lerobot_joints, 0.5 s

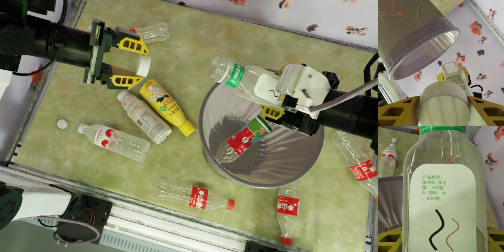R joints 14 93 111 -69 -43 -62, 333 -104 368, 28 78 -56, 94 -11 32, 46. L joints -5 93 111 -76 59 -85, 319 136 383, 21 -87 -44, 80 -11 59, 39. Camera 135 0 773, 24 6 -97, 26 -97 1
{"right_j1.pos": 14.4, "right_j2.pos": 92.9, "right_j3.pos": 111.5, "right_j4.pos": -68.7, "right_j5.pos": -42.5, "right_j6.pos": -62.1, "right_grip.pos": 50, "left_j1.pos": -5.3, "left_j2.pos": 92.5, "left_j3.pos": 111.0, "left_j4.pos": -76.4, "left_j5.pos": 59.0, "left_j6.pos": -84.6, "left_grip.pos": 42}

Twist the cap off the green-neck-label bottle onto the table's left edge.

{"right_j1.pos": 15.4, "right_j2.pos": 90.7, "right_j3.pos": 108.1, "right_j4.pos": -69.8, "right_j5.pos": -37.6, "right_j6.pos": -49.4, "right_grip.pos": 26, "left_j1.pos": -0.1, "left_j2.pos": 92.4, "left_j3.pos": 105.0, "left_j4.pos": -83.5, "left_j5.pos": 49.1, "left_j6.pos": -71.2, "left_grip.pos": 23}
